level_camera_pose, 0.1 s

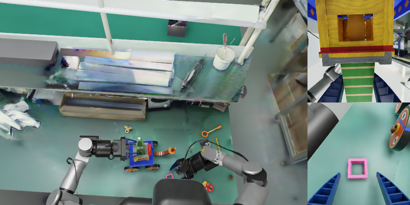R 151 1318 183, -65 71 -28, -40 0 92, 67. L -53 1132 295, 96 26 8, -8 0 100, 45. Camera 1356, 2 89 45, 100 -2 0
R538830296435571472460500592067 L487783324596526508492500600045

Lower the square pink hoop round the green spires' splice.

R535834294436571472460501592068 L487783324596526508492500600036
